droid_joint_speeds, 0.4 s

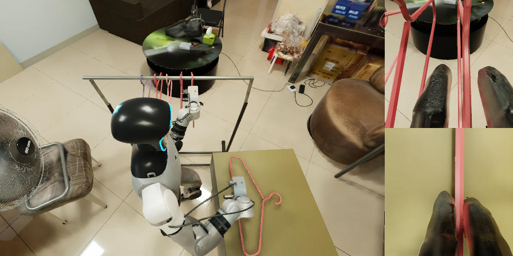R joints -29 -27 30 1 -18 39 72, 286 -71 775, 10 47 -87, 99 -11 5, 6. L joints -10 7 44 -40 -19 62 58, 169 421 901, 9 94 -33, 100 -10 0, 21. Camera 73 -269 1584, 8 58 -81, 99 -14 0

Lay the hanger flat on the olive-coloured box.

[0.02, 0.02, 0.00, 0.07, 0.02, -0.07, -0.05, 1.00, 0.01, 0.00, -0.01, 0.00, -0.01, 0.00, 0.01, 0.72]
